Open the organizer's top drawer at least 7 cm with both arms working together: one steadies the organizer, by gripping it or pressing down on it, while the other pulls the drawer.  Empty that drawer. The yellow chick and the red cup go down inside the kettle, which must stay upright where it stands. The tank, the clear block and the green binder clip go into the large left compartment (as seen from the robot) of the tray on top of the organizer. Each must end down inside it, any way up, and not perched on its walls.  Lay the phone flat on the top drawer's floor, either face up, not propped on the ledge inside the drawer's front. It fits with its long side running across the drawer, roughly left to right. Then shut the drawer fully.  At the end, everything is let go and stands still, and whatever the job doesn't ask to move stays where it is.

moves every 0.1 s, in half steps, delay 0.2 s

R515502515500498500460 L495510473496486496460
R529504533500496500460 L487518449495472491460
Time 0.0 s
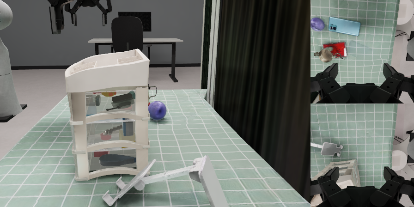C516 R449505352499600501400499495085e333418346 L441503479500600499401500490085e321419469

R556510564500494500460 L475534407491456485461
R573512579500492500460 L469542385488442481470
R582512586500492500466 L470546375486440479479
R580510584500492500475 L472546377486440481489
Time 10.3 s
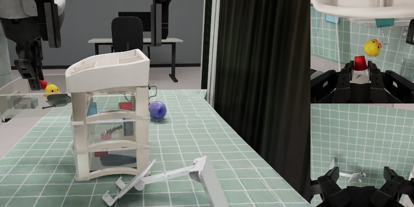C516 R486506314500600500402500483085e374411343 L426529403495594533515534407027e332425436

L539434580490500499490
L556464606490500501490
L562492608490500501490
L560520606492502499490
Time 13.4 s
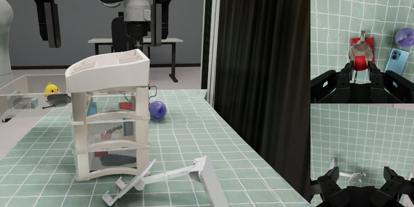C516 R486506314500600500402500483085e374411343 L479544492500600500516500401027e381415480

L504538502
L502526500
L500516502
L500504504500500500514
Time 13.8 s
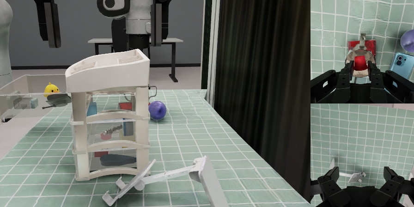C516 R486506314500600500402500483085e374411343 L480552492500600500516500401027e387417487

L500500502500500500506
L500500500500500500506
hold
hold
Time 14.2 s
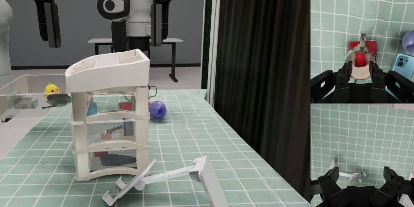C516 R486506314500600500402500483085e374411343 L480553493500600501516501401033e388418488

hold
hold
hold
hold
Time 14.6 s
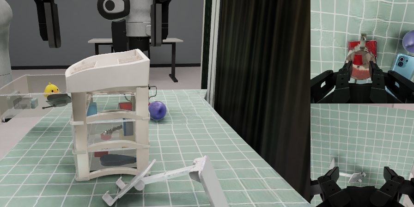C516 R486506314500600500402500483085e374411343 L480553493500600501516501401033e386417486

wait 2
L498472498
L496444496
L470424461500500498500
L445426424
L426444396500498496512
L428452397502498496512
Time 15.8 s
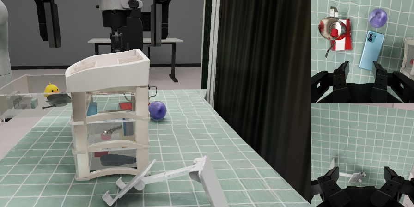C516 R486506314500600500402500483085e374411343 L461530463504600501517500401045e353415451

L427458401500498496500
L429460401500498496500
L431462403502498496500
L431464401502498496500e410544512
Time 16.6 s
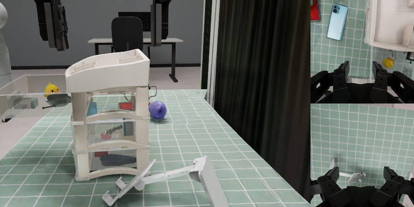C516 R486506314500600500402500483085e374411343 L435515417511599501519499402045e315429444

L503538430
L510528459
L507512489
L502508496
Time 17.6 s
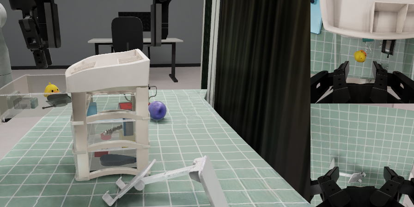C516 R486506314500600500402500483085e374411343 L434522400512599502519499402045e318428441

hold
hold
L502522500
L506544503
L508556503
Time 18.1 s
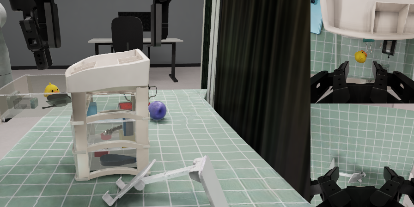C516 R486506314500600500402500483085e374411343 L434523400513599502519500402045e320428440

L508548503
L506538499
L504536498
L504526498
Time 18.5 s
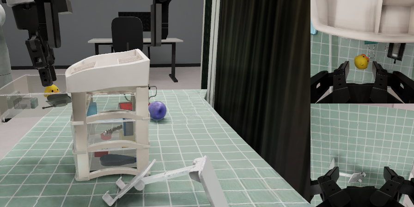C516 R486506314500600500402500483085e374411343 L435533401512599502520500402045e324426439

L504516500
L502506500
hold
L498500500500500500460
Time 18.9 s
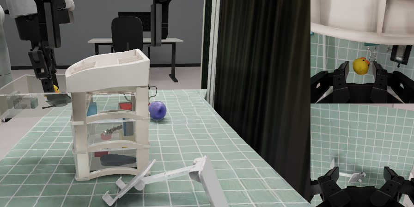C516 R486506314500600500402500483085e374411343 L436537401512599502520500402045e327425437

L498500500500500500460
L498500500500500500460
L500500500500500500468
L500500500500500500470
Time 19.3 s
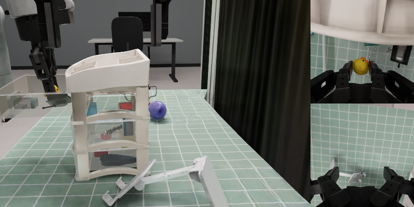C516 R486506314500600500402500483085e374411343 L436537401512599502520500402029e327425437

L500500500500500500470
L496478500500500500470
L494458499500500502490
L489432507500500504490
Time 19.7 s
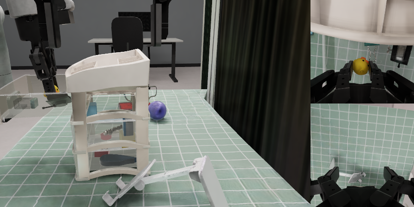C516 R486506314500600500402500483085e374411343 L436537401512599502520500402029e326426438

L488426517501500506490
L487426557
L485430589500500504490
L501454617
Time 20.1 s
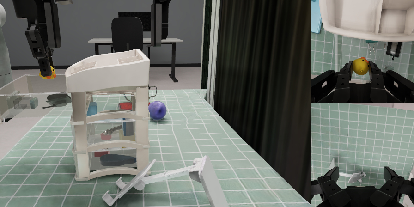C516 R486506314500600500402500483085e374411343 L434522405510600502520500402029e319428441

L519476618500500504490
L545506613
L560520606499500506490
L567530601
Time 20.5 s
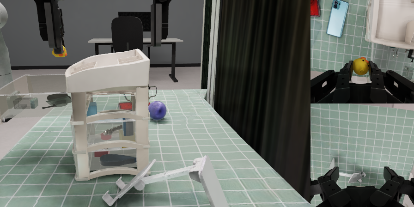C516 R486506314500600500402500483085e374411343 L437516429508600501520500402029e318428444

L567528603500500504490
L567524603
L565526601502502504490
L567528601
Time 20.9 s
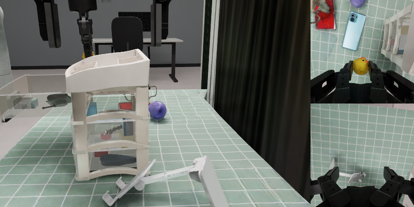C516 R486506314500600500402500483085e374411343 L450523451505600501520500402029e335420445

L567526601500500504490
L567526603500500504490
L565526603
L563526596500500504490
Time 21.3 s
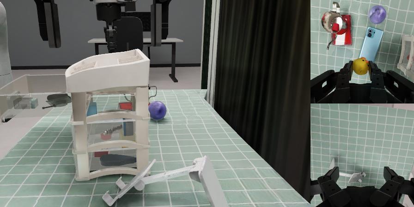C516 R486506314500600500402500483085e374411343 L464529472503600500520500402029e356414454

L558524590
L544516562
L528508539
L509502513
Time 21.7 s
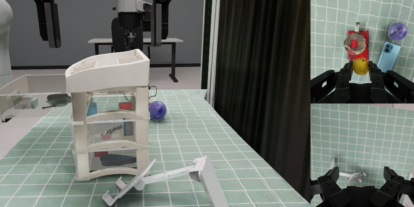C516 R486506314500600500402500483085e374411343 L475534491501600499520499402029e372412468

L503498506
L500500504
hold
L500500504
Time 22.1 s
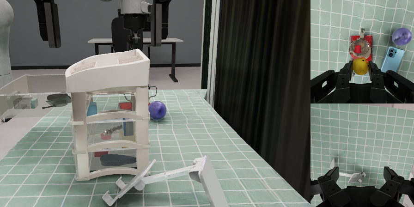C516 R486506314500600500402500483085e374411343 L476534492501600500520500402029e375412471

hold
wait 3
L510524503
L518546504
L524564504
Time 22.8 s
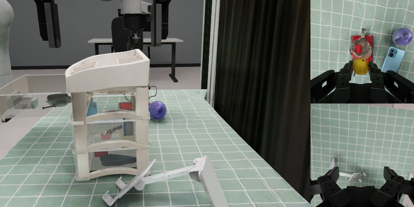C516 R486506314500600500402500483085e374411343 L476535492501600501520501402029e377413474

L520562506
L512548505
L504542500
L502528498
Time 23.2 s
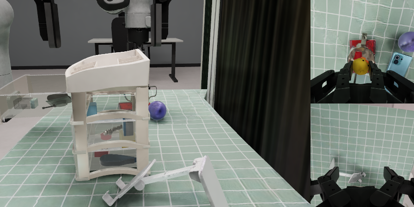C516 R486506314500600500402500483085e374411343 L480548493500600500520500402029e384416484

L502518498
L502504500500500502514
L500500500500500502507
L502498500500500500507
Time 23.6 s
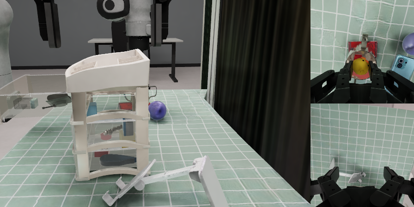C516 R486506314500600500402500483085e374411343 L480552493500600500520500402029e387418488

hold
hold
hold
hold
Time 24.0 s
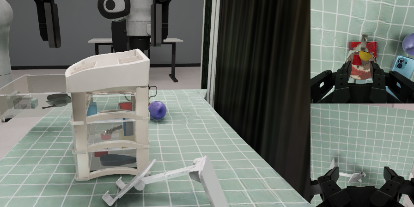C516 R486506314500600500402500483085e374411343 L480552493500600500520500402036e387418488

hold
L498474498
L496448496
L470428461503500494500
L445430428503500488500
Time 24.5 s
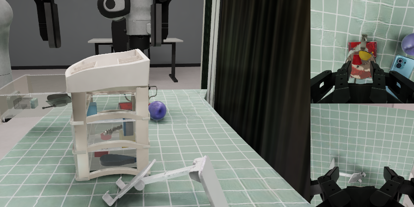C516 R486506314500600500402500483085e374411343 L481548493501600500520500402036e382416481

L421452406504500482507
L423462406504498478507
L427468405502498480500
L425468404502500480500
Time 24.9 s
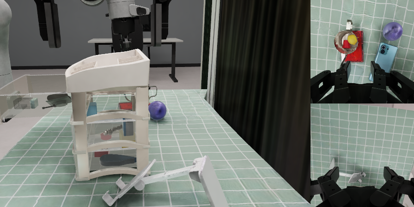C516 R486506314500600500402500483085e374411343 L468536476513599503521500402043e361414458

L427464405502500480500
L423466404504498482500
L423466404504498482500
L425466406504498482500
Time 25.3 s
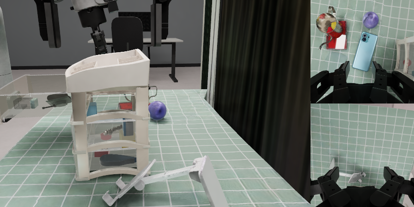C516 R486506314500600500402500483085e374411343 L453528455527596505521499402043e329423445

L424468408504498480500
L424470408504498482500
L435478399504498480500
L448484395504498480500
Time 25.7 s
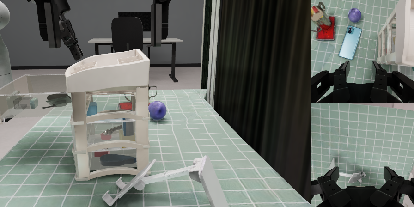C516 R486506314500600500402500483085e374411343 L438520435541591507521498402043e300441449

L483506388506498482500e480542478
L509520384506496484500e510518433
L544536396505496486500
L557542407503498490500
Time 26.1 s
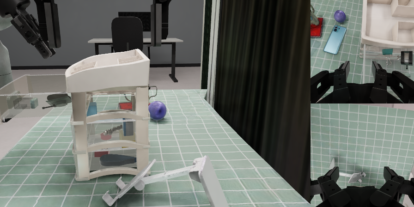C516 R486506314500600500402500483085e374411343 L431519411554584509521497402043e291453450

L544534440
L526524462502498496500
L506510484
L498508496
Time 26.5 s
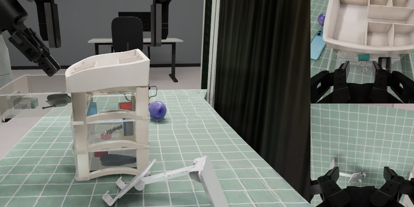C516 R486506314500600500402500483085e374411343 L440525397558581511521497402043e298451435

L502504504
L502504504
hold
hold
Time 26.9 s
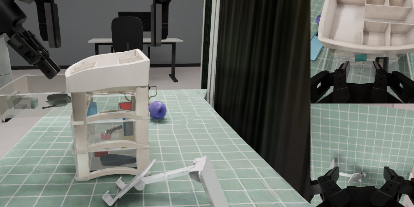C516 R486506314500600500402500483085e374411343 L440526396559580511522498402043e298452434

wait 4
L512518501
L524536502
L534542503
L534536503
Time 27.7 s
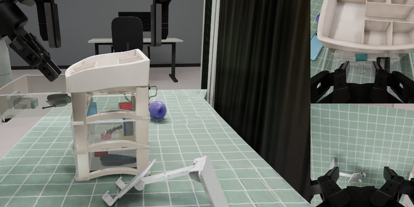C516 R486506314500600500402500483085e374411343 L442530397558581512522498402043e301451431

L524530500
L520530502
L514520501
L510512501
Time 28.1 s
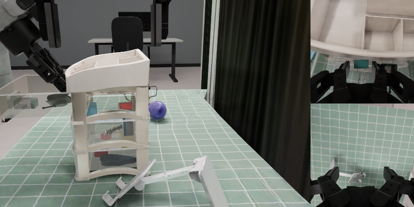C516 R486506314500600500402500483085e374411343 L448537398558581512522498402043e308449425

L504502498
hold
L500500500500500502460
L500500500500500502460
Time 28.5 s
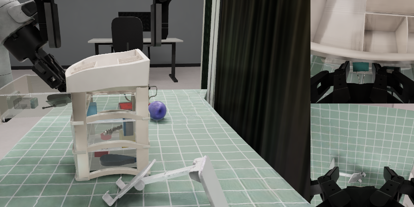C516 R486506314500600500402500483085e374411343 L449538397558581511522498402043e311448423

L500500500500500500461
L500498500500500500469
L500498500500500500470
L500498502500500500470
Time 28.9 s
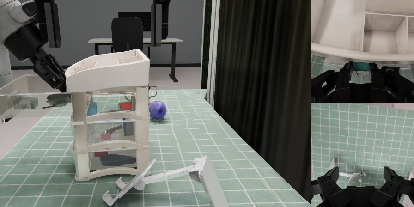C516 R486506314500600500402500483085e374411343 L449538397558581511522498402030e311447424

L480486500500502504490
L460472500499504506490
L440454500497506510490
L435448506499506510490
L461422508499504510490
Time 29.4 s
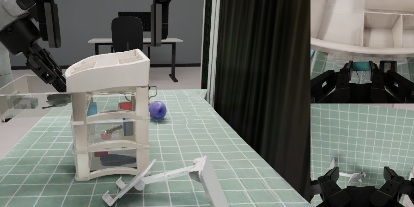C516 R486506314500600500402500483085e374411343 L442533397555583509519498402030e306447430

L485400507499504508490
L513380511501504510490
L525376510501504510490
L564402520498510518490
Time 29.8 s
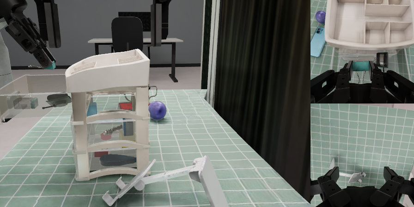C516 R486506314500600500402500483085e374411343 L438514398549587506515498401030e302444440

L596436529497514528490
L623490538497516536490
L626512532497518534490
L583552516498514522490
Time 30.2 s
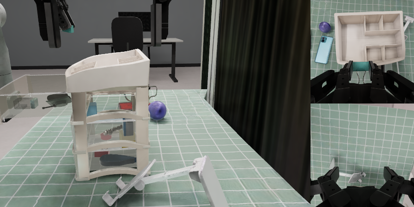C516 R486506314500600500402500483085e374411343 L456500405533594501507498400030e318432439

L552572507501508514490
L520574500502504504490
L512560499
L506548503
